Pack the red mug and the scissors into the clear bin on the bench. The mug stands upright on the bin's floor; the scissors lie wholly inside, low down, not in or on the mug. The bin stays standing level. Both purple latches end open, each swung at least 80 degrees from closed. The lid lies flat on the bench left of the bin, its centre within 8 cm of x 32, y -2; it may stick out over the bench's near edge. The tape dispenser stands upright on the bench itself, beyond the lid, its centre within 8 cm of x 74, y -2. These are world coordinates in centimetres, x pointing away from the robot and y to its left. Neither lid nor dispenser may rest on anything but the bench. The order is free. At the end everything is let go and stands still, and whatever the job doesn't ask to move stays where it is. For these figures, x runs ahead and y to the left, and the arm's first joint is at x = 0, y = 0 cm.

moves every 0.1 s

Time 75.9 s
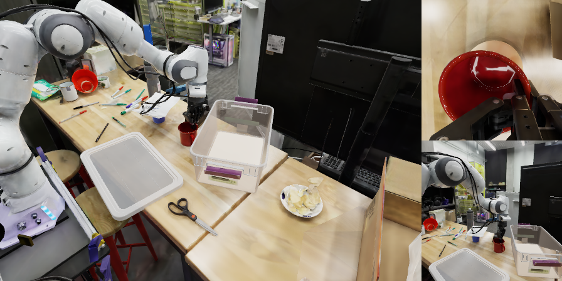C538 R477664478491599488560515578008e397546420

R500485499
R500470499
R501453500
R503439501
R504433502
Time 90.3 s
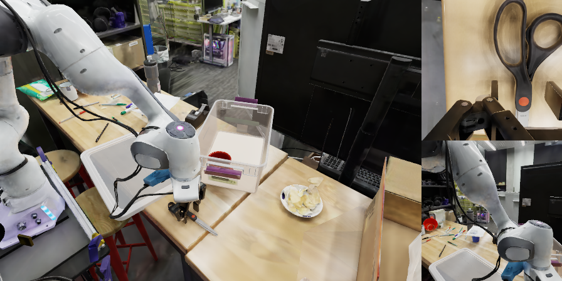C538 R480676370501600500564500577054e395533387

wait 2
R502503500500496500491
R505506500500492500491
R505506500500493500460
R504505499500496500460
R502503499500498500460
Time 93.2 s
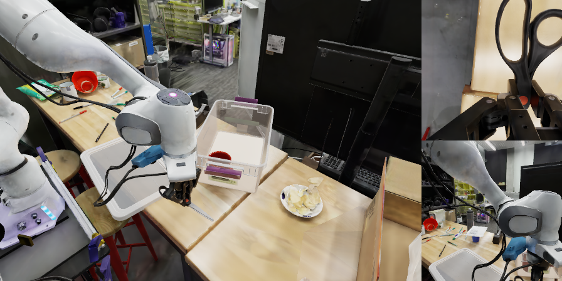C538 R478651365499600500558500581018e378525381

R500495500
R501496500
hold
hold
hold
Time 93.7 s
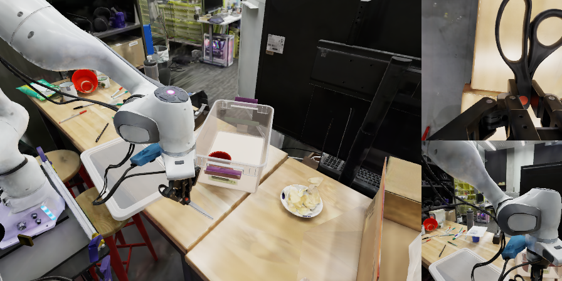C538 R478650365500600500559499581018e376524381

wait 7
R506485509500502500490
R511468519500504500490
R518451530500506500490
R522439537500507499490
R523445539500508499490
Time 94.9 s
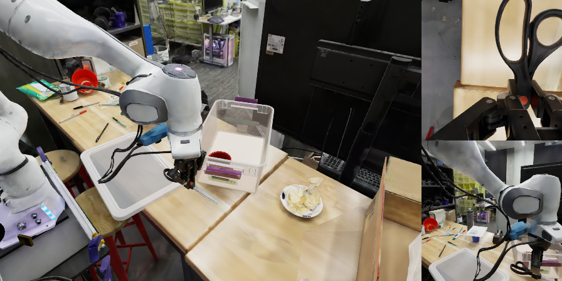C538 R482638374500600500563500578018e374524382

R523456538500509499490
R523472538499512500490
R524484538499514500490
R526493539499516501490
R529499540499516501490
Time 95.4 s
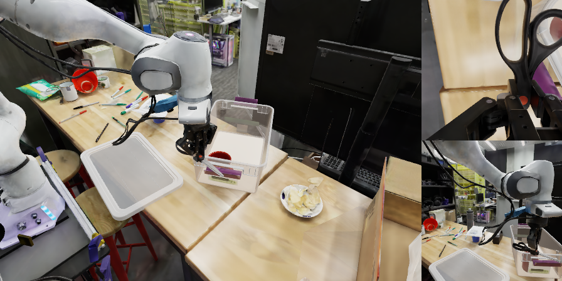C538 R489627388501600500574499567018e374524384

R531502540499516501490
R532504541500516501490
R532503542500516501490
R532503544501516501490
R532502545501516501490
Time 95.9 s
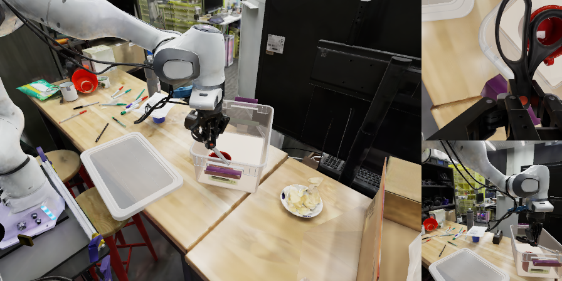C538 R497628403501600498585500552018e382527390

R532502546502516501490
R532503547502517501490
R533503547503517501490
R533503548503517501490
R533503548503516501490
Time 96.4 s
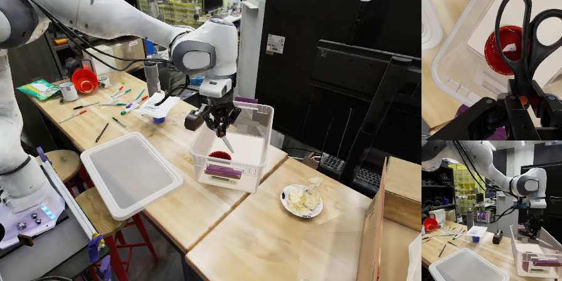C538 R506627418501600498594500534018e391533396

R533503548502516501490
R532504549502516501490
R532504549503516501490
R533504549503516501490
R533506549503517501490
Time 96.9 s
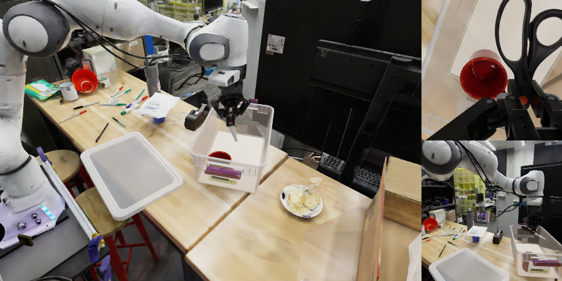C538 R515627433501600497599499515018e400541403

R533508549503517501490
R531518546503516501490
R530526543503515501490
R524538534503510501490
R520545526503506500490
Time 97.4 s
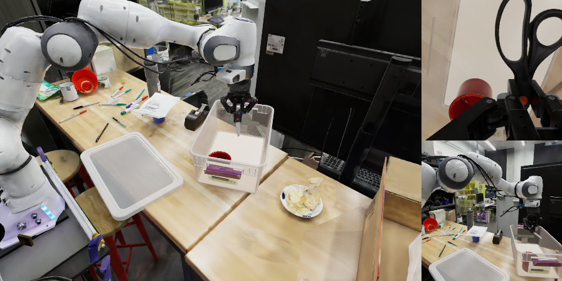C538 R522634446500600496600500498018e408552410

R514549517503503500490
R512550513504502500490
R510549511504502499490
R509550510505501499490
R507550509505501499490
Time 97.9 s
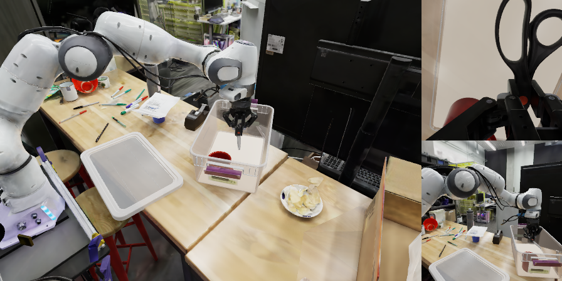C538 R524652448500600495600500497018e413560413

R505551508505501499490
R504548508505501499490
R503543508505501500490
R503537508505501500490
R504525507505501499490
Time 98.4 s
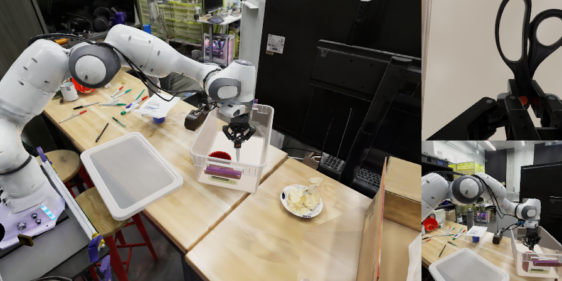C538 R524667448499600495600500497018e416565415

R504521507505501499490
R504518507505501499490
R503518507505501499490
R503518507505501500490
R503517507505501500490
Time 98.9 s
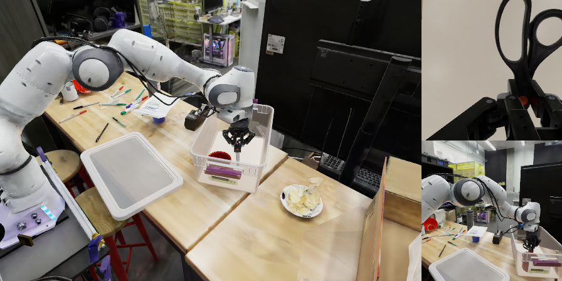C538 R524672448500600495600500497018e417568416

R503516507505501500490
R504516507506501499490
R504515507506501499490
R504513507505501499490
R504510507505501500490
